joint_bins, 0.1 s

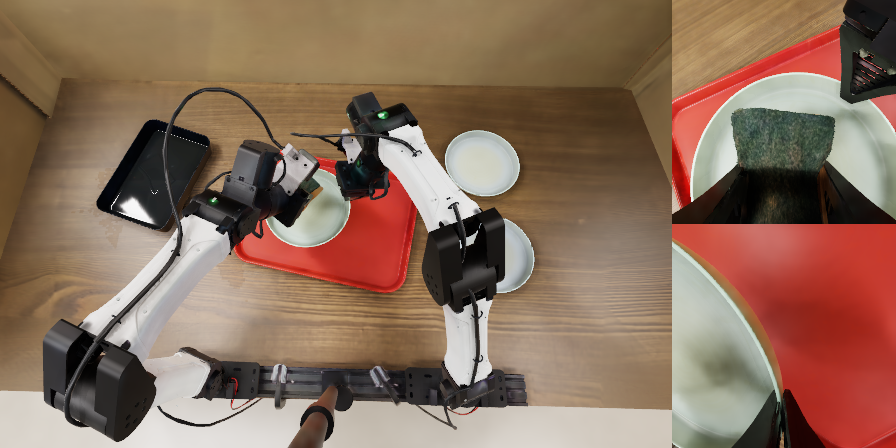R joints 23 127 113 -75 -19 7, 378 -22 120, -12 32 -94, 25 -91 -34, 3. L joints -22 86 63 -29 10 13, 358 74 179, 50 -39 -77, -61 -79 1, 40. Camera 50 -14 874, 33 2 -94, 3 -100 -1

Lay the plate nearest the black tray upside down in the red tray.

129 125 124 132 131 127 0 138 129 129 125 134 136 0
